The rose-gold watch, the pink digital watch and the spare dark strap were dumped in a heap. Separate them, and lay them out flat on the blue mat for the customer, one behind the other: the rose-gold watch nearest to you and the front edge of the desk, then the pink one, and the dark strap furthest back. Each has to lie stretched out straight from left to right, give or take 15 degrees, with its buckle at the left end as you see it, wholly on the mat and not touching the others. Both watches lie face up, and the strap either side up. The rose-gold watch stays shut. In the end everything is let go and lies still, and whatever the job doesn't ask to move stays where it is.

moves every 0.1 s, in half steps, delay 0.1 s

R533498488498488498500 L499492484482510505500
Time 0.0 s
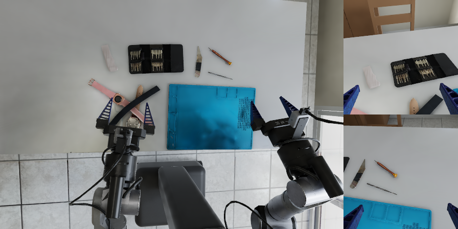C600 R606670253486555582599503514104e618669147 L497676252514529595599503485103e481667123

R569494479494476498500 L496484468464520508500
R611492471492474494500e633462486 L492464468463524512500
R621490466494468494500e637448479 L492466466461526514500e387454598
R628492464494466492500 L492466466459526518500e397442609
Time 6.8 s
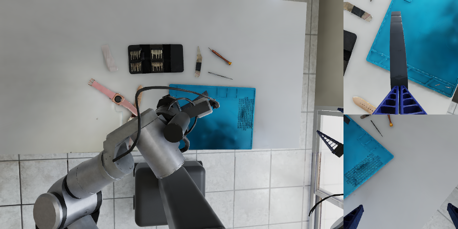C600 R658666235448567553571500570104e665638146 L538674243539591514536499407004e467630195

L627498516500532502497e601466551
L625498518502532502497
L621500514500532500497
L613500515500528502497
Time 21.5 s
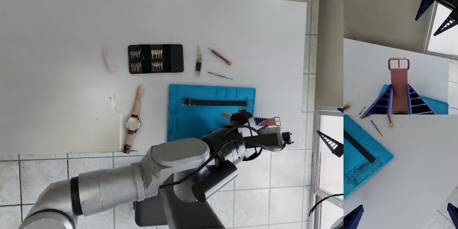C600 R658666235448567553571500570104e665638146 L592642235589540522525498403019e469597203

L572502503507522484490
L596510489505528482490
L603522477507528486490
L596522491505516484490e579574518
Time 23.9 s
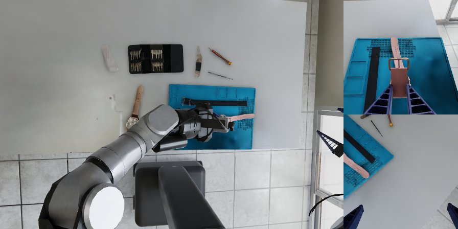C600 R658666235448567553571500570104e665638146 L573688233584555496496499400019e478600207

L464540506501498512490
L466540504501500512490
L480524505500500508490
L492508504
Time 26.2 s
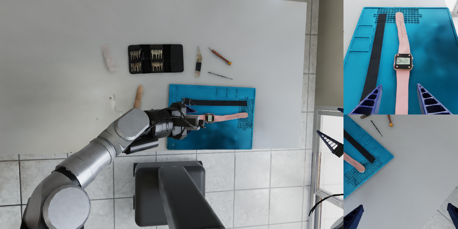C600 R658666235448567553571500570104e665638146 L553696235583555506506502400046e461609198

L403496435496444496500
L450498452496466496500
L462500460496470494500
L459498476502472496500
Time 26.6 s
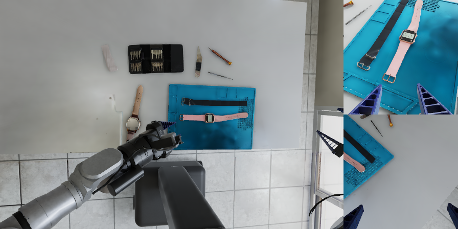C600 R658666235448567553571500570104e665638146 L537695226578555532537501407046e440612177

L444508463498466496500
L449502472500468498500
L424506458500454498500
L403504449502440496500
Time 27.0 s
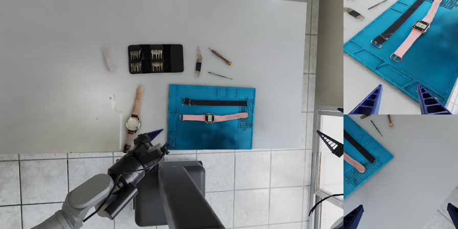C600 R658666235448567553571500570104e665638146 L527696221569553550558501418046e433621153

L383510434500428496500e525536265
L364514430502420498500e566528247
L356518431504418498500e612518250
L381530446504436498500e627516312
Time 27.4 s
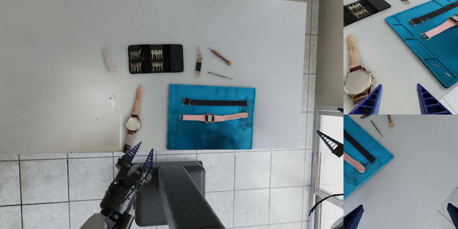C600 R658666235448567553571500570104e665638146 L507697211541549577588501452046e440629116

L416538464502456498500
L455524484502480500500
L486510493
hold
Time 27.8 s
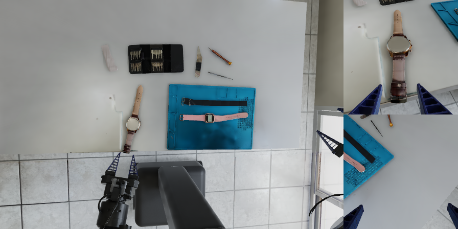C600 R658666235448567553571500570104e665638146 L492702204521547586597500476046e458632091

hold
hold
L500518506
L501536514
L503538516500498498500
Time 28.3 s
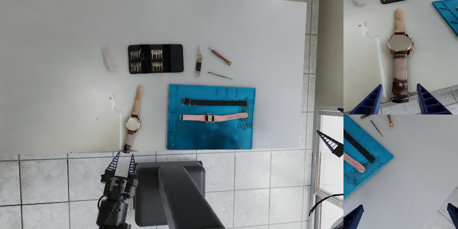C600 R658666235448567553571500570104e665638146 L492705205520547586597501477046e459634092

L505534514
L504524510
L504514506
L504508504
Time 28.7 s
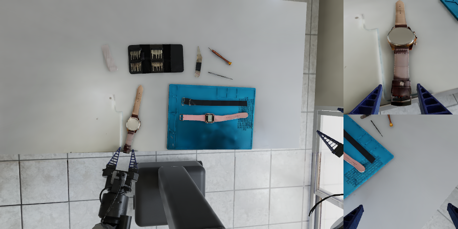C600 R658666235448567553571500570104e665638146 L492711207520547586598500478046e461639094

L504504502
L502502502500502500460
L502500502500502500460
L502500502500500500469
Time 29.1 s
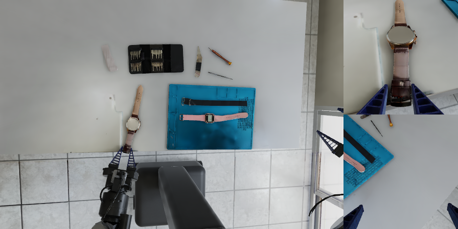C600 R658666235448567553571500570104e665638146 L492711208520547586597500477028e462640095

L502500500500500500477
L504500500500500500477
L502498500500500500477
L504482510482500505490
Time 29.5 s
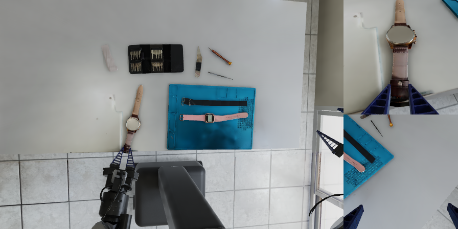C600 R658666235448567553571500570104e665638146 L492712208520547586597500478024e459639097

L505466518466500508490
L515442529458504510490
L522430537454506510490
L525416555455506512490
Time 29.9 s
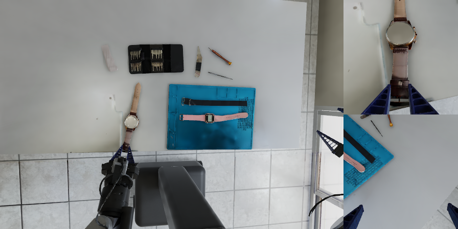C600 R658666235448567553571500570104e665638146 L492706211515570570598499480024e439632120

L521408567455504512490
L520396577457504514490e518486703
L518388585455502514490e546482704
L520376583458494510490e561464691
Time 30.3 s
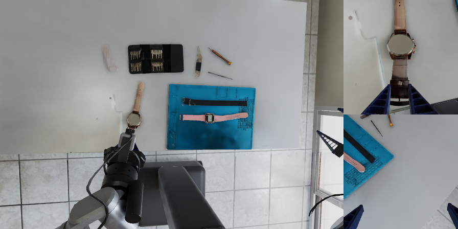C600 R658666235448567553571500570104e665638146 L495692220510590542598499479024e436627156

L516374575464486508490e570444663
L509382558472476505490
L506390542476468505490
L508390536478468501490
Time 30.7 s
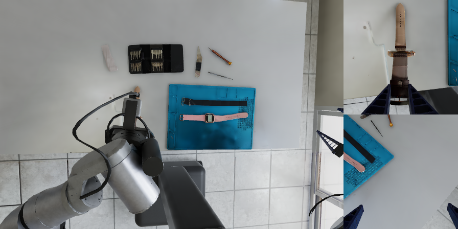C600 R658666235448567553571500570104e665638146 L498668232502598517600500491024e448617186

L506390534478468499490
L499408530482472501490e536382530
L499424526486476501490
L497460514492486500490
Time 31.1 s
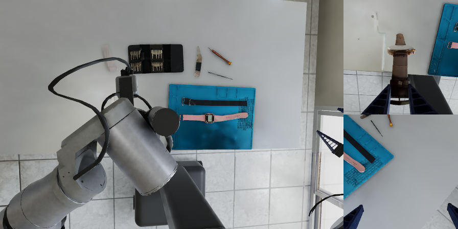C600 R658666235448567553571500570104e665638146 L500648237500600502599500511024e456597195

L498488506
hold
hold
hold
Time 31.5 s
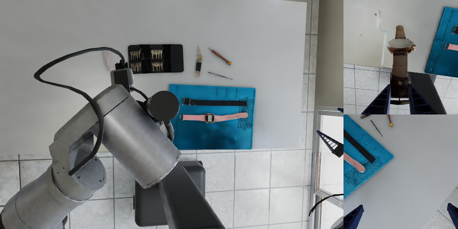C600 R658666235448567553571500570104e665638146 L500645239500600500599500516024e458592196

hold
hold
hold
hold
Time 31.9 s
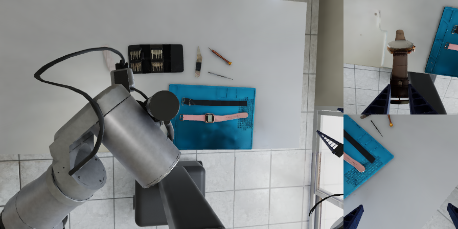C600 R658666235448567553571500570104e665638146 L500645239500600500599500516024e458592197

hold
hold
hold
hold
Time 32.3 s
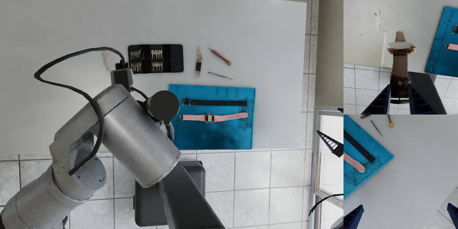C600 R658666235448567553571500570104e665638146 L500645239500600500599500516024e458592197

hold
hold
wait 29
L528500493492488498490
L555500483484476497490
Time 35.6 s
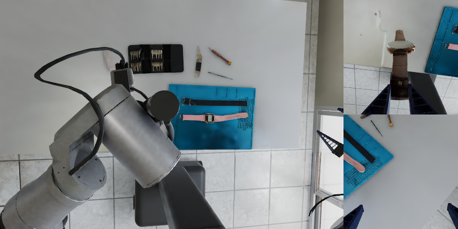C600 R658666235448567553571500570104e665638146 L501645238500600498598500518024e460592197

L585498476478466493490
L601496471474456491490
L611496469471452487490
L613496471473450483490e537496516
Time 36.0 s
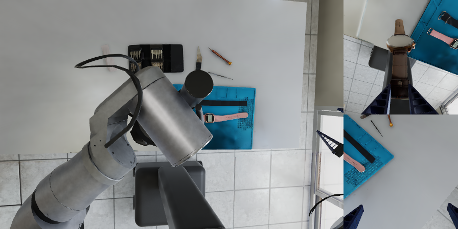C600 R658666235448567553571500570104e665638146 L519645232509598481590500544024e469592202

L615498470473452479490e520498509
L613498471475452479490
L615500470477452477490
L617500468479456475490
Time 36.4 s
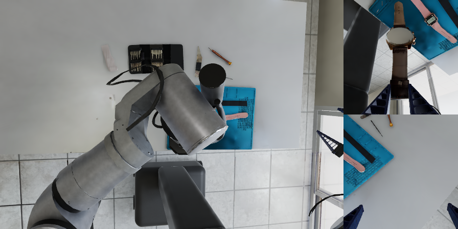C600 R658666235448567553571500570104e665638146 L544644226533590471567500575024e473593205

L619500470481458471490
L619500470482458469490
L617500470486460467490
L615498472490460466490
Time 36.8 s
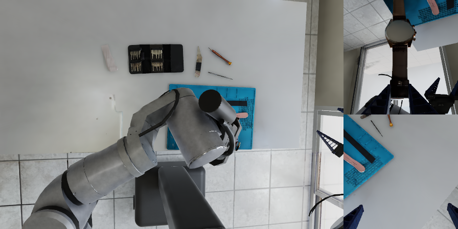C600 R658666235448567553571500570104e665638146 L570644221561575475538500593024e471601204

L613502473490464468490
L613506471493468470490e516546503
L611512473497476476490e539542510
L607514473497486480490
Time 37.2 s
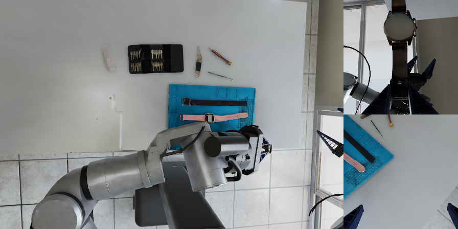C600 R658666235448567553571500570104e665638146 L594645218581558492511500599024e472608204

L587516482499492486490
L570514491500496492490
L534516498
L506520500500496500490
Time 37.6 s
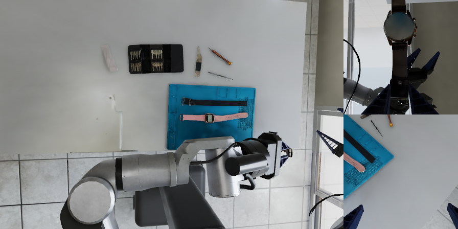C600 R658666235448567553571500570104e665638146 L610648214586551496505500600024e482613207

L470526503502496502490
L446532499500500506490
L432538501498500506490
L430540499500500506490
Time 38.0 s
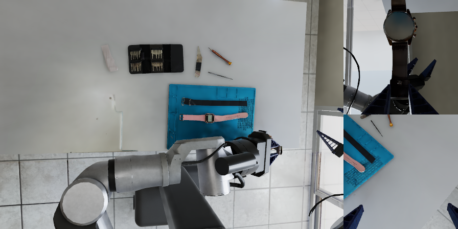C600 R658666235448567553571500570104e665638146 L604654215585553497503499600024e477614205

L428550499498500508490
L430554499498500508490e451528470
L432562499498500508490e452532468
L436560499500500506490
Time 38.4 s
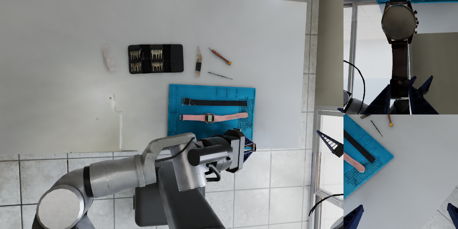C600 R658666235448567553571500570104e665638146 L589665215581558497504500600024e466618200

L440560501500498506490
L442560501498498506490
L448558499498500506490
L448556503498500506490
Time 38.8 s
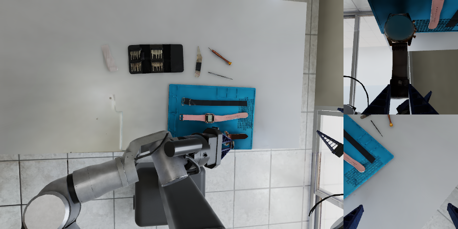C600 R658666235448567553571500570104e665638146 L577677215579562497504499600024e459622194

L450552502498498506490
L452550504500498506490
L454548502e481524473
L452548502498498504490e483524471
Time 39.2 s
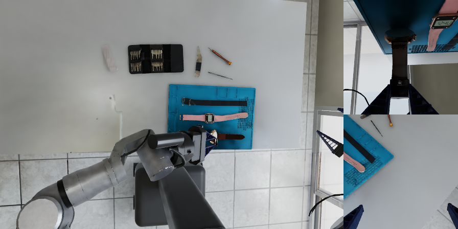C600 R658666235448567553571500570104e665638146 L567688216576565497505499600024e455625189

L460544504498498506490
L466544504498498506490
L472540503500498506490
L474540499500498506490
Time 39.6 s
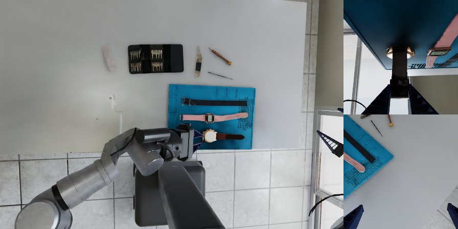C600 R658666235448567553571500570104e665638146 L559696216574567497504500600024e452629186

L482530499
L488522497
hold
hold
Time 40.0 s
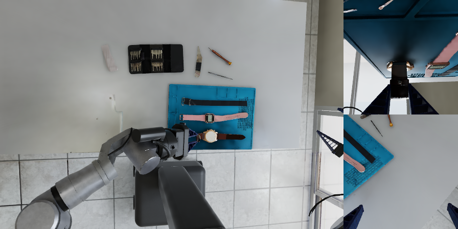C600 R658666235448567553571500570104e665638146 L556701216572569498503500600023e452630184

hold
L502500498500502500525
L502500500500500500525
L500500502500500500520
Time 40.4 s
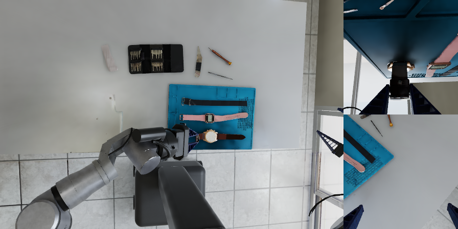C600 R658666235448567553571500570104e665638146 L556701216572569498504500600036e452630185

hold
hold
hold
hold
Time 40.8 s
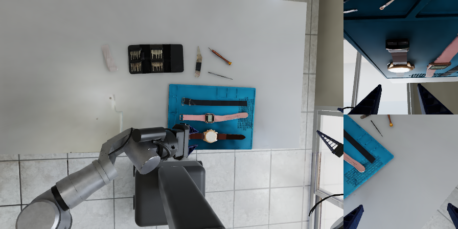C600 R658666235448567553571500570104e665638146 L556701216572569497504500600047e452629185

L494468500501500514500
L488436501501500526500
L490402510504504542516
L487394517503504556516
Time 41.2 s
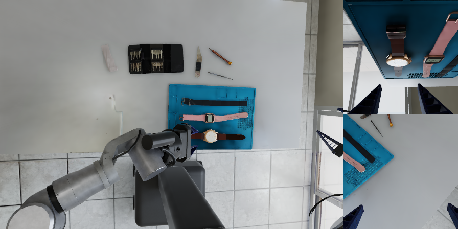C600 R658666235448567553571500570104e665638146 L554693217561579497502502600051e454619190

L492388532507506562532
L492396536507504564524
L492406540507502556530e617428550
L492418536504500550519e612442533
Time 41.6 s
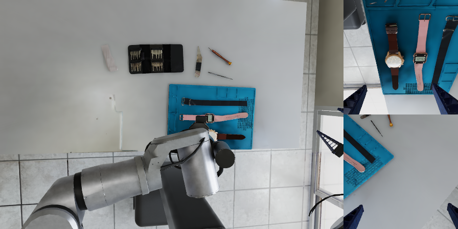C600 R658666235448567553571500570104e665638146 L551672222520598498504501600089e470599204

L499454520503500528510
L502484510502500506500
L496502502
hold
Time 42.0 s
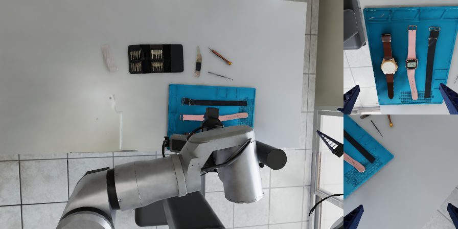C600 R658666235448567553571500570104e665638146 L550664226504600500504500600103e483592207

hold
hold
hold
L498532490500500502460
L499562482500500502460
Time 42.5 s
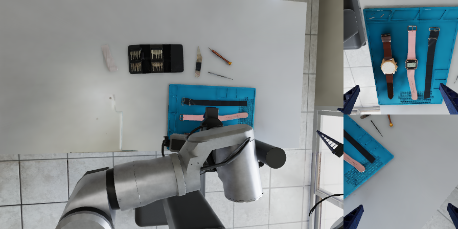C600 R658666235448567553571500570104e665638146 L550665226504600500503500600096e483593207

L499590470500502504460
L500600468500500504460
L500606464498500504460
L498604466500502504466
